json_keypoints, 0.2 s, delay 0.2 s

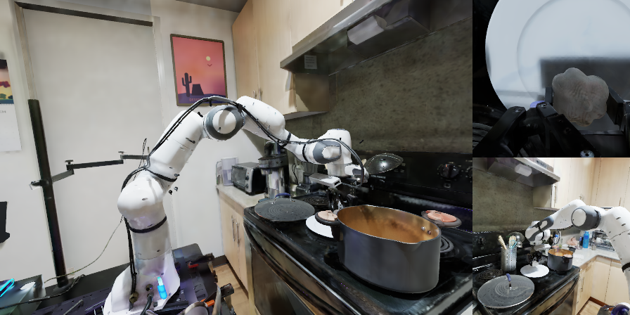R 701 -172 59, 2 -1 -100, 19 98 0, 55. Camera 12 -668 395, 43 90 -9, 90 -43 -7
{"arm": {"points": [698.5, -170.8, 178.8, 693.7, -208.3, 58.9, 708.3, -134.8, 58.7]}}

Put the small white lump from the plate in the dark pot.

{"arm": {"points": [696.5, -169.9, 185.5, 692.9, -187.0, 65.5, 699.6, -153.3, 65.5]}}
